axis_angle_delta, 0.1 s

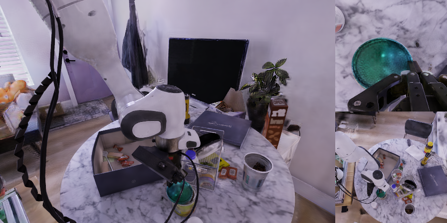R 435 -165 92, -3 2 -100, 0 100 2, 3. Camera 140 -434 571, 67 59 -45, 65 -76 -4

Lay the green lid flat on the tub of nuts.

position: 1.4 -0.7 -0.5; rotation: -0.66 -0.75 0.00 1.9; gripper: 0.0
